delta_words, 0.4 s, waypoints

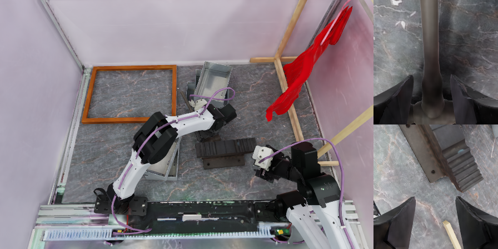R 242 828 295, -63 60 49, 38 -32 87, 55. L 55 970 487, -25 85 47, 90 2 44, 49. Camera 998, -1 88 48, 100 2 0

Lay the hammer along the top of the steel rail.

R down 1 cw 1 close 1 L close 49
